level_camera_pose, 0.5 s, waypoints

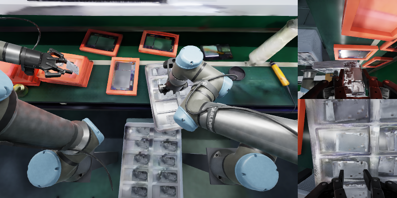R 104 677 282, -7 100 4, 99 6 15, 46. L -373 580 368, 78 62 8, -7 -4 100, 43. Camera 751, 0 94 34, 100 0 0
R526669321493600504599506515046 L407645342578562508493496600043

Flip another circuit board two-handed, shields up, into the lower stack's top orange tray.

R526673321493600505599506514020 L402652349536592514499485599032
